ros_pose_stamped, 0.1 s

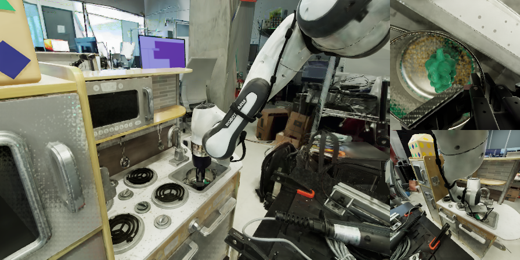R 643 -124 50, 4 -6 -100, -58 81 -7, 7. Camera 241 396 549, 60 -71 -36, -75 -66 3
pose: {position: {x: 0.6428, y: -0.1242, z: 0.0505}, orientation: {x: -0.304, y: 0.952, z: -0.034, w: 0.012}}
gripper: {position: 0.0065}

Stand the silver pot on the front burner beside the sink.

pose: {position: {x: 0.6409, y: -0.1242, z: 0.0879}, orientation: {x: -0.303, y: 0.953, z: -0.029, w: 0.010}}
gripper: {position: 0.0004}
